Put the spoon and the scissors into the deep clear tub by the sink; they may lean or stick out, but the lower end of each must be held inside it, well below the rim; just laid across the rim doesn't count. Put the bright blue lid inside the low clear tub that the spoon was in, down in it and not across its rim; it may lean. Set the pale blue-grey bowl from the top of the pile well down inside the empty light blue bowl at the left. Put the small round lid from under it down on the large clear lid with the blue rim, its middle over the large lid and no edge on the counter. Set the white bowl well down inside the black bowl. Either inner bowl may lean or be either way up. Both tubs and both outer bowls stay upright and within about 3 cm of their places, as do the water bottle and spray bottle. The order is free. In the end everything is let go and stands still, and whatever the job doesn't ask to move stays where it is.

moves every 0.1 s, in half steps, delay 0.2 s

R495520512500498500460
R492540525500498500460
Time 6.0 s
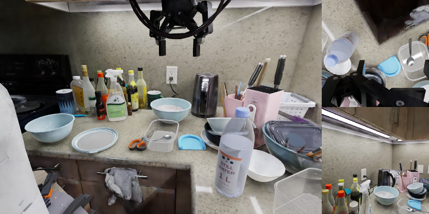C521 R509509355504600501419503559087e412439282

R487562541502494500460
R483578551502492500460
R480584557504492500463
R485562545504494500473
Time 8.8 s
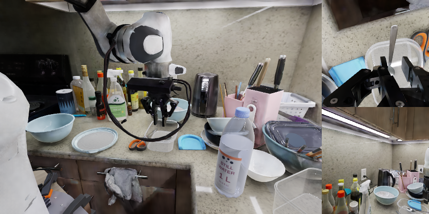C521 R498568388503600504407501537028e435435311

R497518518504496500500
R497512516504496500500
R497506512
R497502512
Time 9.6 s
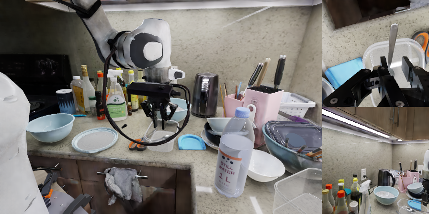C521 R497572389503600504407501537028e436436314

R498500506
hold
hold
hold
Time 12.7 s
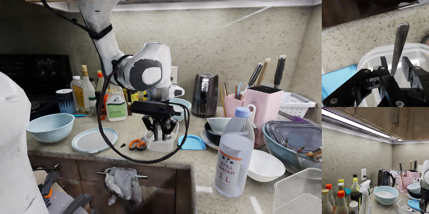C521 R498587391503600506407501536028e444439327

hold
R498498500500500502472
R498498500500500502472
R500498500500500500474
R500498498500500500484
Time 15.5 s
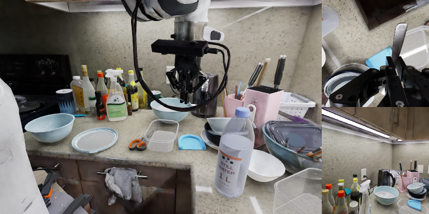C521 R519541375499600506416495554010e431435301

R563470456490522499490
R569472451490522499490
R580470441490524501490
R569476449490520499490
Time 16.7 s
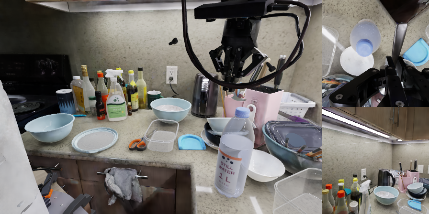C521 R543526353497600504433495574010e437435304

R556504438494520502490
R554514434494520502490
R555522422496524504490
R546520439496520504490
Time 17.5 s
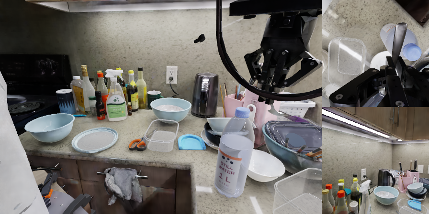C521 R555528334495600502448496585010e444436307

R537558452498518500490
R537570456500520498490
R539584451498522498490
R533572460498518498490
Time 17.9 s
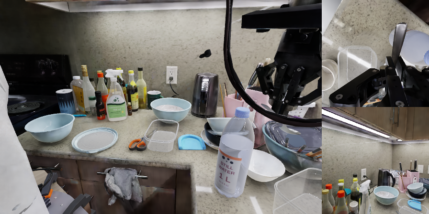C521 R557535326492600502455495589010e448437309

R536576464498516498490
R536574472498516498490
R538574473498514496490
R536568474498514496490
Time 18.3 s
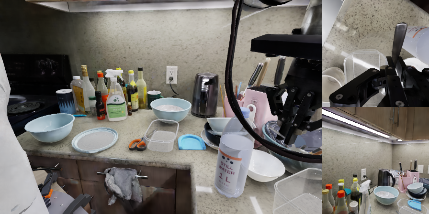C521 R560545321490599502463494593010e453439311

R535556476498510496490
R533546478498508496490
R533536480498506496490
R533530482498504494490
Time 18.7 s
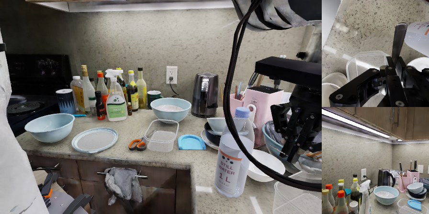C521 R562553319489599503468494594010e459441314

R533526484498504494490
R531526484498502494490
R531526486
R531526484
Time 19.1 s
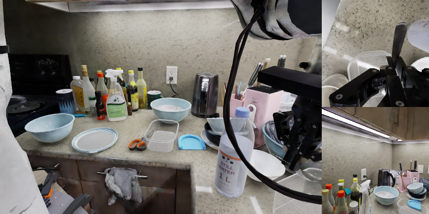C521 R564557319490599503469494595010e461443316

R529524486
R527518486
R525514486
R523510488
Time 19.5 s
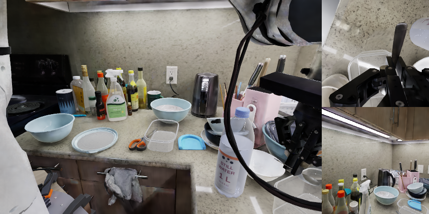C521 R565559318490599503469494595010e463444317

R521510489
R521510489
R517510489
R512506493
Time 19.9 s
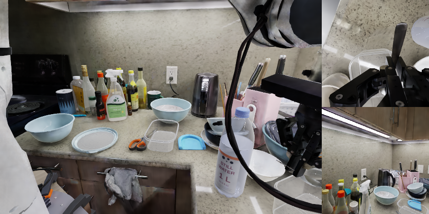C521 R566560318491600503469495595010e464444317

R506504498
hold
hold
hold
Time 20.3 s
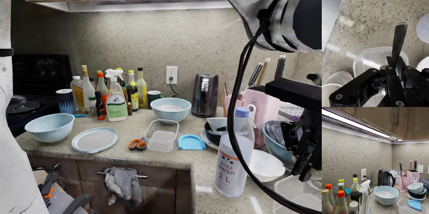C521 R568561316492600502470496595010e465445318

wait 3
R504514504
R512530507
R523552511500502502490
R529570512
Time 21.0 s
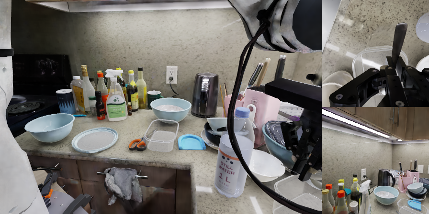C521 R568561317492600502470495595010e466445318

R535576512
R537574512
R533560508
R528548506
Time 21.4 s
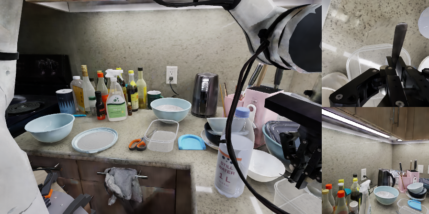C521 R571570319491600503471494595010e471449321

R526536504
R522530503
R520524503
R516520503
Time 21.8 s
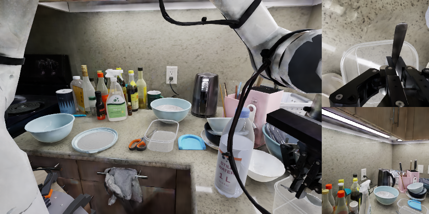C521 R575578321491600502471495595010e476454324

R514518503
R512518503
R512518503
R512516501
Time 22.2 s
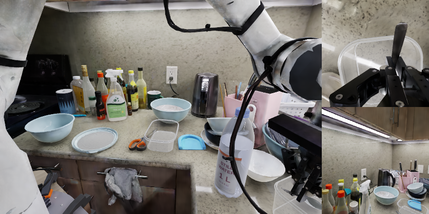C521 R576581321491600502471495595010e479456325

R510512501
R508508499
R506504500
R504502500
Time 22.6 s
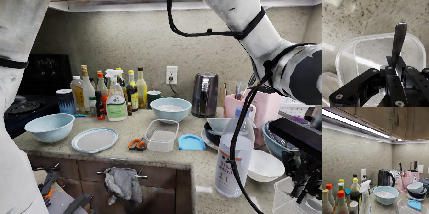C521 R577583321491600502471495595010e480457325

hold
hold
hold
hold
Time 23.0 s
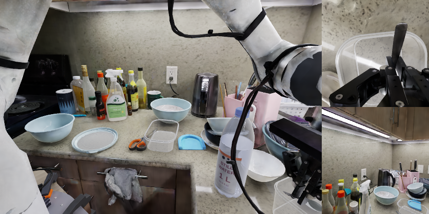C521 R578583321491600502470495595010e481458325

R500500500500500500514
R500500500500500500514
R500500500500500500514
R500500500500500500505
hold
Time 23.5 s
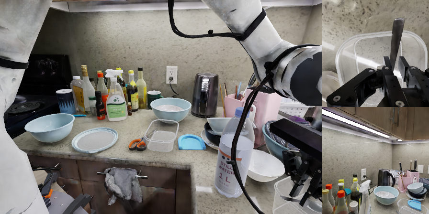C521 R578583321491600502470495595021e481458325

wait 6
R500478500
R502456500
R498432502
R490412503
R474394526496506502500
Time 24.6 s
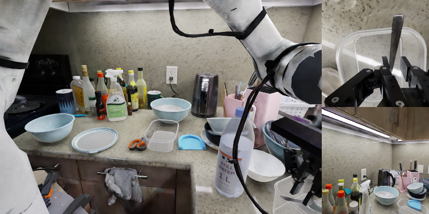C521 R580581322492600503470495595023e480457325

R459384549494510500500
R450398569492512501500
R445418580490514501500
R441438576490514503500
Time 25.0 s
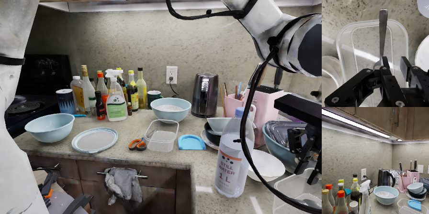C521 R581568327495600504471495596023e475453324

R447462548490512503500
R449468543490514503500
R451470547490514503500
R450466559490516503500
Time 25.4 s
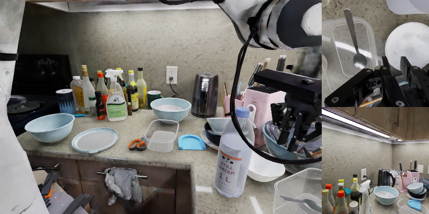C521 R577559341497600503475496597023e469449325

R453470547490512503500
R455470553490512503500
R456470557490514503500
R456468567488516501500
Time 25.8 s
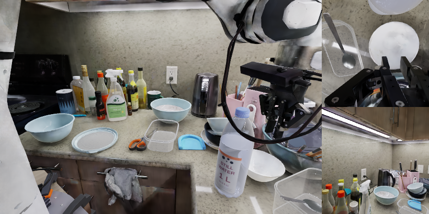C521 R574556351498600502480498598023e466448327

R463470550488512501500
R465470554488512501500
R468472558488514501500
R468470566488516501500
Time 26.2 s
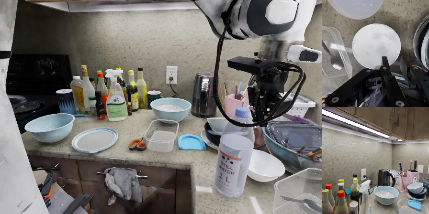C521 R571554362499600501484499599023e464447329

R473476550488512501500
R475484554488512501500
R479490549488514501500
R481496549486514501500
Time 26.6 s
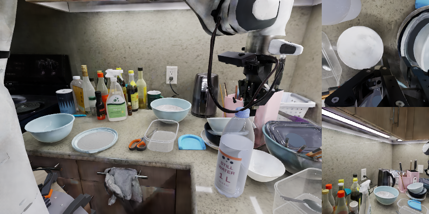C521 R568551373500600500489500599023e462447332

R483498545486512501500
R488500531486510501500
R489502521486508501500
R491504513488508501500
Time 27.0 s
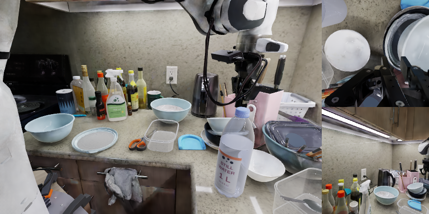C521 R565550383500600499493501600023e462448334

R493506508488508501500
R491506509488508501500
R491504509488506501500
R491504509490506501500
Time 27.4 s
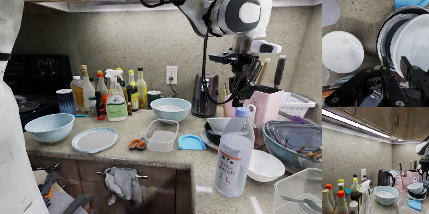C521 R565552387500600498494502600023e463450337

R491504509490506501500
R490502505490506501500
R492500501490506501500
R494498496490506501500
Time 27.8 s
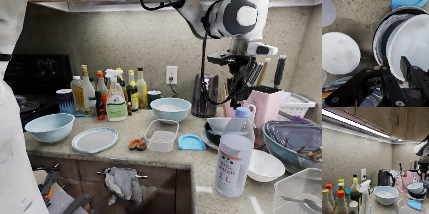C521 R564553389500600498495502600023e463451338

R494496494490506501500
R493496492490506501500
R491494491490504501500
R493496492492504501500
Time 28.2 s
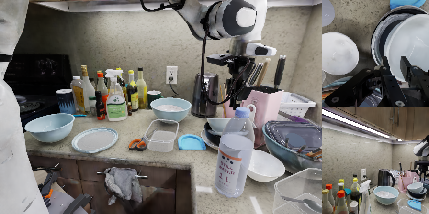C521 R564553390500600497495503600023e463451339

R496496494494502500500
R498498494
R502498494
R502500496
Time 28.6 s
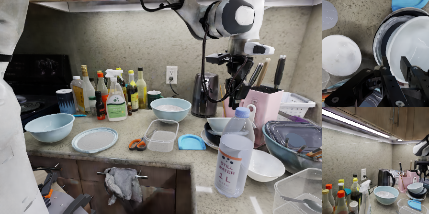C521 R563553390500600494497506600023e463451339

hold
hold
hold
hold
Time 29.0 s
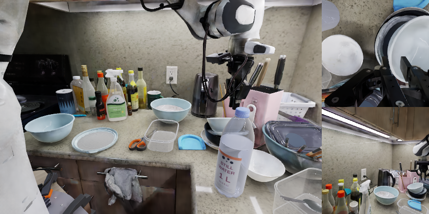C521 R564553389500600493497507600023e463451339

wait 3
R508520499500498500512
R514540499500496500512
R514540501500496500511
R516548503502494498500
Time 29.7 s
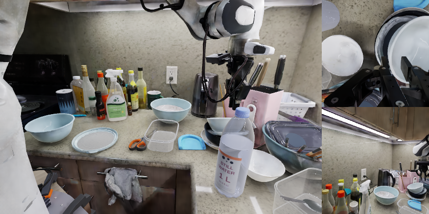C521 R563554389499600492497508600030e463452340

R516546503504494498500
R516544503506494498500
R512538503506496498500
R510532503508496497500
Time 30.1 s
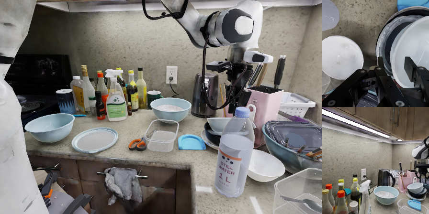C521 R564560388499599490496510599036e465454342

R508528503508496497500
R506526504510496499500
R504526504510496499500
R502526504510498499500
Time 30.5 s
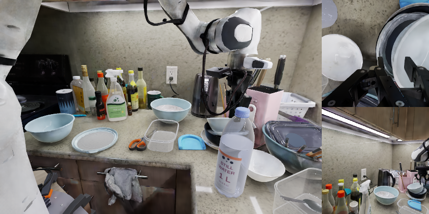C521 R565564388500599489496511599036e466456344

R500526504510498499500
R498520504510498501500
R496514506510498501500
R496510506510498501500
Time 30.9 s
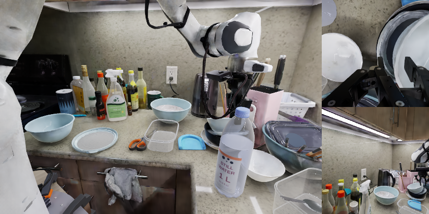C521 R566567388500599488495512599036e467457344

R498508506512498499500
R499508508512498499500
R496508506512498501500
R494506504508498501500
